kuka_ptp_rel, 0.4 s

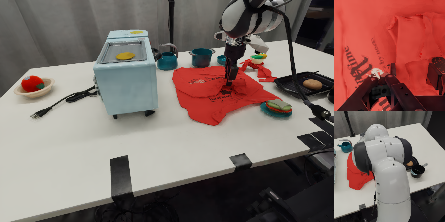R joints -19 38 10 -103 -11 142 -62, 644 -114 35, 1 -2 -100, -86 50 -2, 51. Camera 137 378 391, 73 -28 -62, -38 -93 -3

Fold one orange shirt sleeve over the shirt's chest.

PTP_REL {A1 -0.56, A2 3.24, A3 0.47, A4 4.40, A5 -1.02, A6 -1.34, A7 -4.47}
GRIP(11.5)
